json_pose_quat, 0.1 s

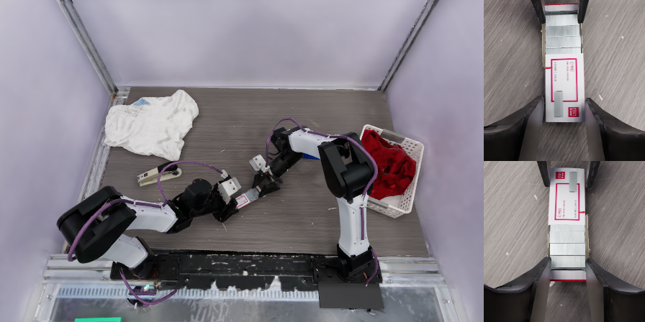R 253 -39 34, -47 72 -51, 85 53 -3, 37. L 203 41 32, 42 -75 -51, -87 -49 2, 41. Camera -166 -1 948, 50 2 -86, 1 -100 -1
{"right": {"position": [0.253, -0.039, 0.034], "rotation": [0.442, -0.426, -0.756, -0.228], "gripper": 0.037}, "left": {"position": [0.203, 0.041, 0.032], "rotation": [0.257, 0.754, -0.432, 0.424], "gripper": 0.041}}

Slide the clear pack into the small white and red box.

{"right": {"position": [0.259, -0.041, 0.036], "rotation": [0.428, -0.434, -0.757, -0.236], "gripper": 0.026}, "left": {"position": [0.206, 0.043, 0.032], "rotation": [0.248, 0.755, -0.428, 0.430], "gripper": 0.038}}
